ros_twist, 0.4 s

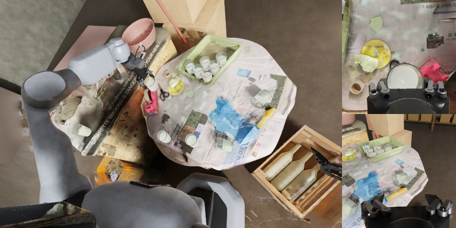R 299 -458 307, 76 29 -58, 35 -94 0, 90. L 632 274 201, 3 -1 -100, -92 38 -3, 69. Camera 151 -217 868, 36 40 -84, 17 -91 -37

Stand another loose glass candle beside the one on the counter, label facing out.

right_twist: {linear: {x: 0.000, y: 0.000, z: 0.000}, angular: {x: 0.00, y: 0.00, z: 0.00}}
right_gripper: {position: 0.090}
left_twist: {linear: {x: -0.108, y: 0.434, z: 0.171}, angular: {x: -0.06, y: -0.30, z: 1.56}}
left_gripper: {position: 0.047}
